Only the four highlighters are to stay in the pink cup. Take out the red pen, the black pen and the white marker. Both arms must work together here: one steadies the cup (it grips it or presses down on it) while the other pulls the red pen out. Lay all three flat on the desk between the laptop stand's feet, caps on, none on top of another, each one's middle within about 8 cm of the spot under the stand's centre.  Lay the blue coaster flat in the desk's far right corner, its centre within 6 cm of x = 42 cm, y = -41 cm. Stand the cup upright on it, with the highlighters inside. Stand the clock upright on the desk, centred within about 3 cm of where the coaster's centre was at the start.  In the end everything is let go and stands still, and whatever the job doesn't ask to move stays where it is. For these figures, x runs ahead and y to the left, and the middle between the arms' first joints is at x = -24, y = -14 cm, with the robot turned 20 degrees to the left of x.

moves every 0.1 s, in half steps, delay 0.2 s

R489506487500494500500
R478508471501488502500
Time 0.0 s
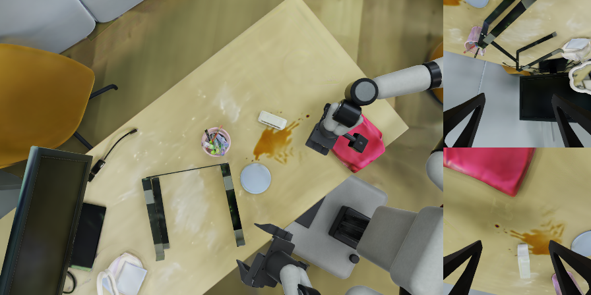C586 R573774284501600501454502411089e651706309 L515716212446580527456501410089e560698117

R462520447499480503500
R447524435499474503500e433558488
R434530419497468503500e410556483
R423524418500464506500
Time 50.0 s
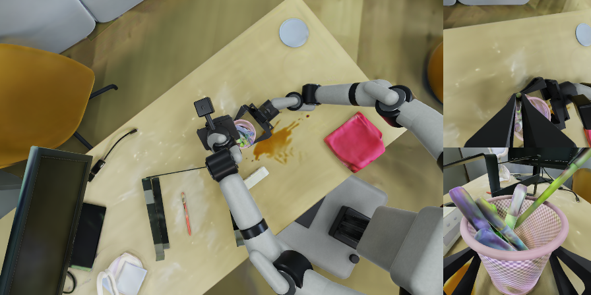C586 R513790281426518435434499575084e607722294 L497761292505583556591473532007e537706197

L493434483
L491450484
L498476492
L501490497
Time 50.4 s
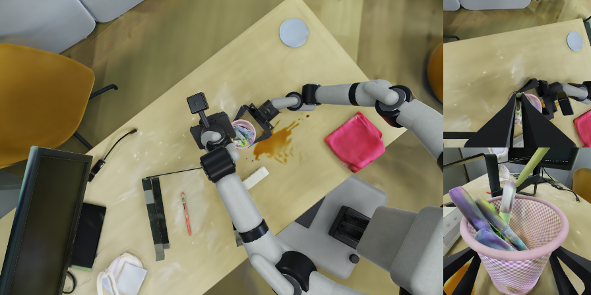C586 R513790281426518435434499575084e607722294 L495748291505583556591473532007e537698198

L503494501
L502494499
L503494501
L502494499
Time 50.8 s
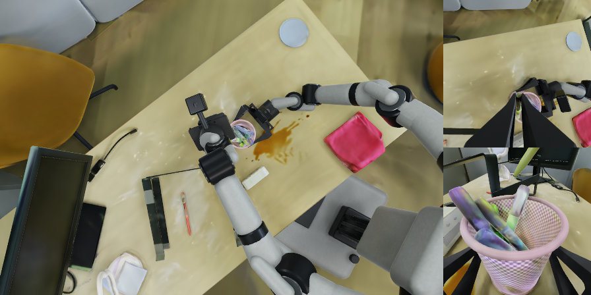C586 R513790281426518435434499575084e607722294 L494746290505583556591473532007e537697197

L502496499
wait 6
L487500487495502504500
L475502474490506508500
L453502452482508516500
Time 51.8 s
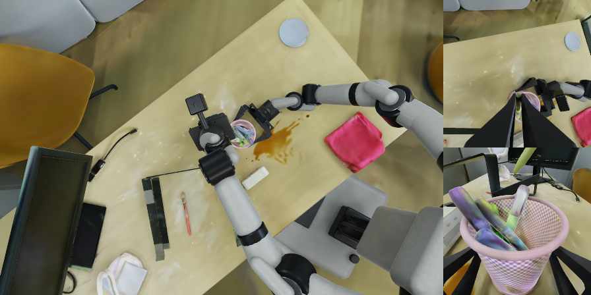C586 R513790281426518435434499575084e607722294 L495745290506582556591472531007e537696197

L437508436479510519500
L439516423480510517500
L449522414484508516500
L466542402489504512500
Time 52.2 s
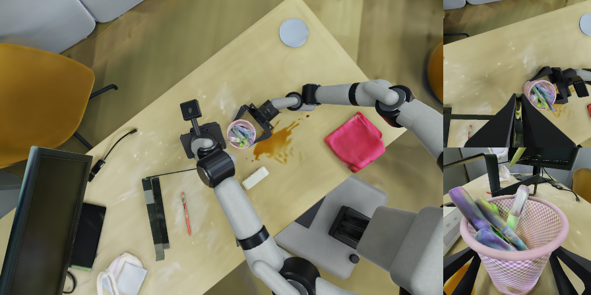C586 R513790281426518435434499575084e607722294 L487746281502589546595484526007e537691195

L479552395492504507500
L480568387491502505500
L479568383491500505500
L482564386494500506500
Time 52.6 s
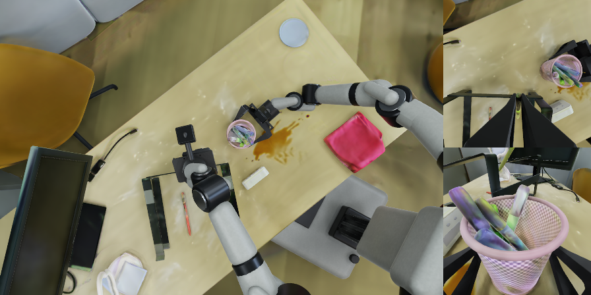C586 R513790281426518435434499575084e607722294 L482752263498591540597492522007e534690181

L483562390494502506500
L485560396492502507500
L488556403494502506500
L489546434496502506500
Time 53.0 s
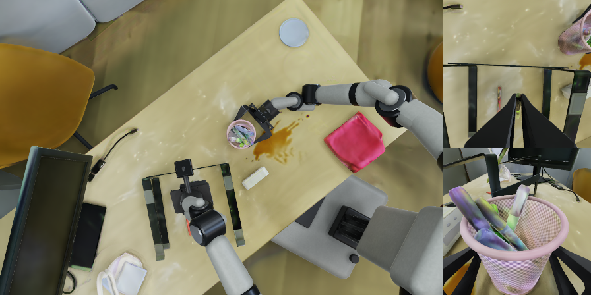C586 R513790281426518435434499575084e607722294 L479764242496593537598496521007e534693165

L488544451495500504500
L491548490
L493556517
L493562538
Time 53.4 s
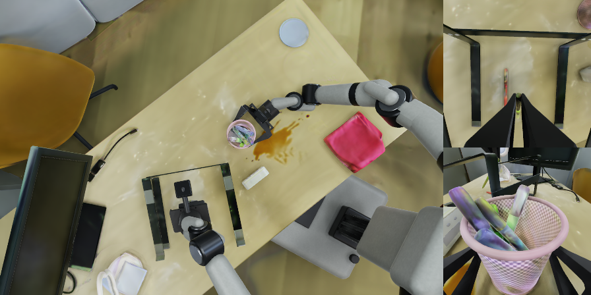C586 R513790281426518435434499575084e607722294 L477772230494594534598499520007e535695158

L494560552
L492556553
L495562550
L500570540
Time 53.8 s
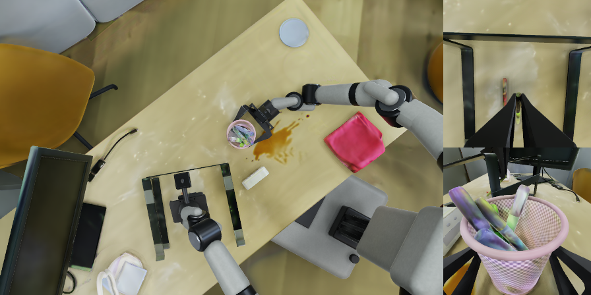C586 R513790281426518435434499575084e607722294 L475783236493594533598500520007e534702165

L502572533
L506562523
L508552518
L506534513
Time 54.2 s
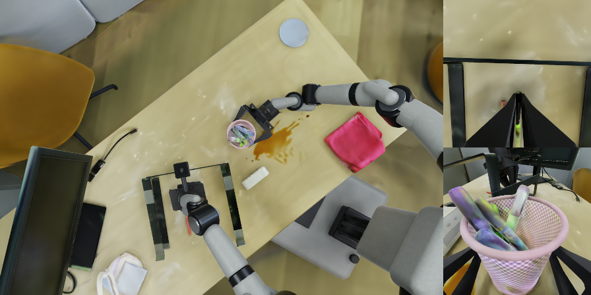C586 R513790281426518435434499575084e607722294 L473794243492594533598501520007e534709175

L506522506
L504510505500502500520
L503508501500500500520
L503506501500500500514
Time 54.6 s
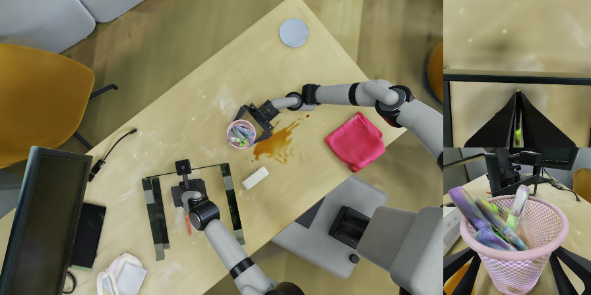C586 R513790281426518435434499575084e607722294 L474799244493594533598500520013e535712178

L501506502
L501504502
L500504500
L500504500
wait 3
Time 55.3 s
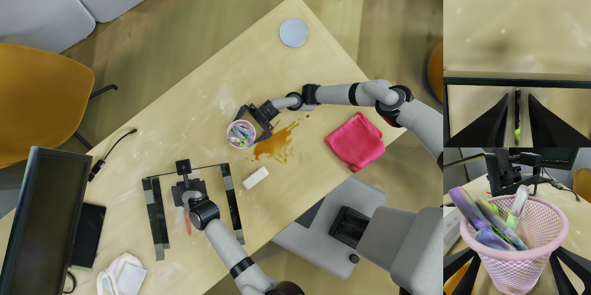C586 R513790281426518435434499575084e607722294 L474800245493594533598500520026e535712178

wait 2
L501480496
L502458493
L501428485
L492400482
L493402485499504504500
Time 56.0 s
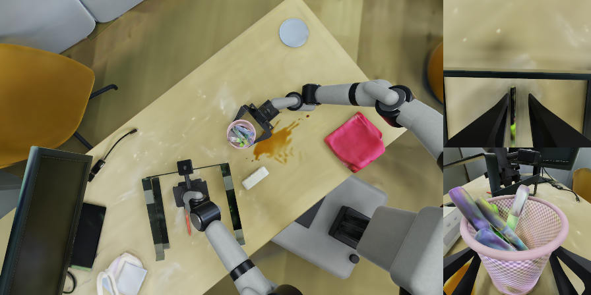C586 R513790281426518435434499575084e607722294 L476797244495594534598498520026e535710176

L497418490497508505500
L514440510493522504500
L523448531489534506500
L529452550489546510500
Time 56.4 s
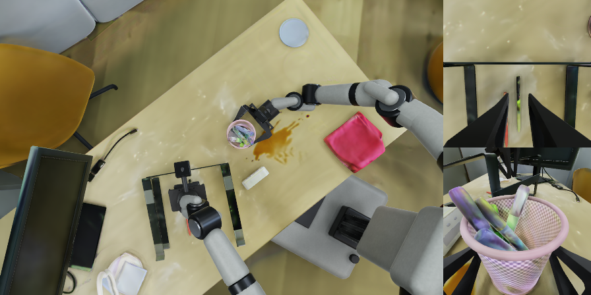C586 R513790281426518435434499575084e607722294 L475779243493594533599502515026e534700171

L532446572489554512500
L534450573487556513500
L537454570487554511500
L535460556485552511500
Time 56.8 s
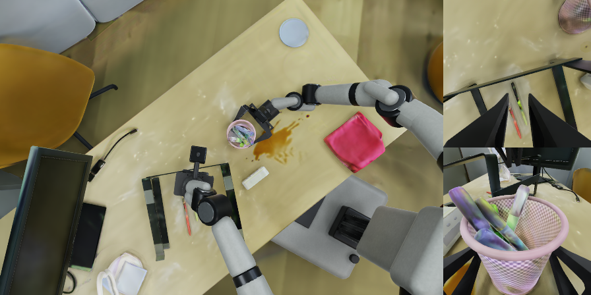C586 R513790281426518435434499575084e607722294 L482770255498597525597508477026e535693176

L535464550485554513500
L538466546485554511500
L538468540485554511500
L538472534485554513500
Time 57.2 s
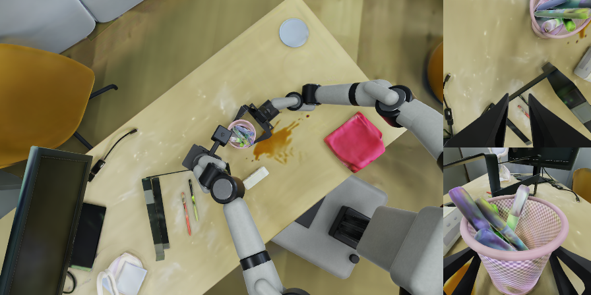C586 R513790281426518435434499575084e607722294 L489764264498598517583511446026e536688183

L541474529485554513500
L544476526485554511500
L547476527485554511500
L548476526487554511500
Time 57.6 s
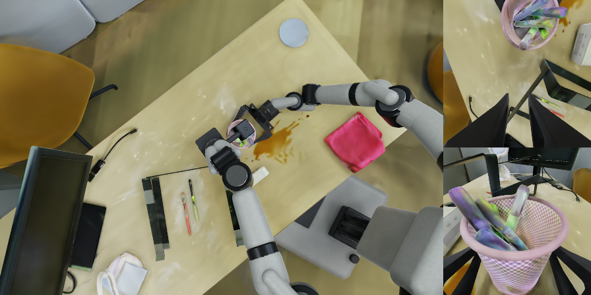C586 R513790281426518435434499575084e607722294 L496760270494599509556510418026e538683188

L550478526485554511500
L540486521487546511500
L536494520489540510500
L522518510492526507500
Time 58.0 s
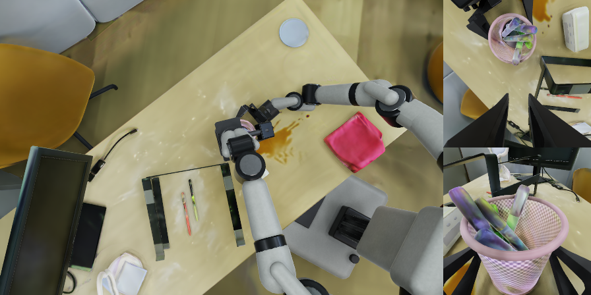C586 R513790281426518435434499575084e607722294 L504756275488599502522505402026e540680191

L512536505495516504500
L503542501498508501500
L497546497
L497528499
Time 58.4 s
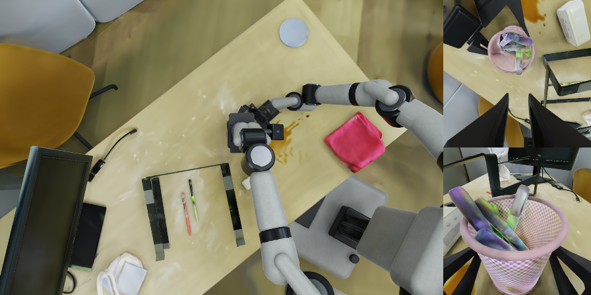C586 R513790281426518435434499575084e607722294 L509758278484599500504501400026e541681194

L503510501
hold
hold
hold
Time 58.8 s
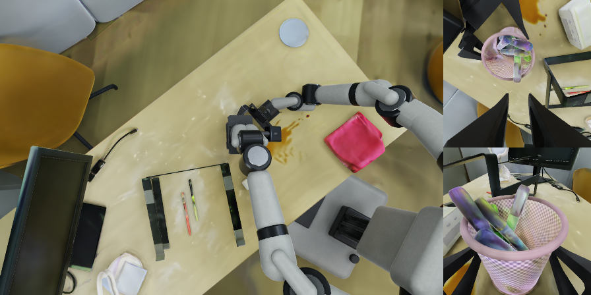C586 R513790281426518435434499575084e607722294 L508763277485599500504500400026e541684195

L497518503500502500500
L493536504501506502500
L492554501
L495560497
L496548499
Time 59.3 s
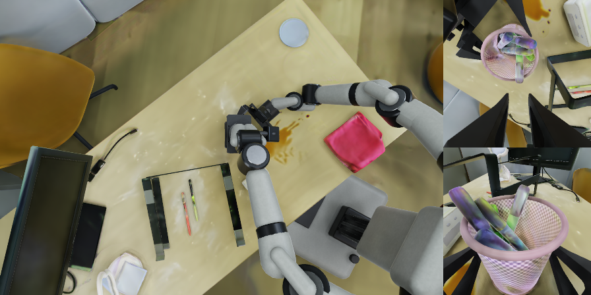C586 R513790281426518435434499575084e607722294 L507767278483599501501501400026e541686196

L498534501
L501516502499500498495
L500506500500500500495
L500502500500500500490
